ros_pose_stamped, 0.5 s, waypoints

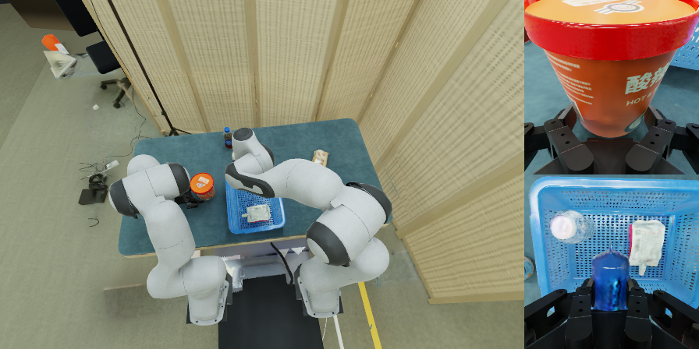R 411 40 227, -1 0 -100, -100 -9 1, 30. L 448 305 36, 34 -80 -50, -92 -39 0, 77. Camera -117 -3 1205, 49 -2 -87, -6 -100 -1
right_pose: {position: {x: 0.4111, y: 0.0396, z: 0.2274}, orientation: {x: 0.737, y: -0.676, z: -0.004, w: 0.005}}
right_gripper: {position: 0.0301}
left_pose: {position: {x: 0.4483, y: 0.3053, z: 0.0361}, orientation: {x: 0.721, y: -0.477, z: 0.418, w: 0.278}}
left_gripper: {position: 0.0771}

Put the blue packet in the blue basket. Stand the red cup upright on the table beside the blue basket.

right_pose: {position: {x: 0.4060, y: 0.0439, z: 0.0802}, orientation: {x: 0.736, y: -0.677, z: -0.003, w: 0.004}}
right_gripper: {position: 0.0000}
left_pose: {position: {x: 0.3762, y: 0.2952, z: 0.0305}, orientation: {x: 0.720, y: -0.479, z: 0.418, w: 0.277}}
left_gripper: {position: 0.0371}
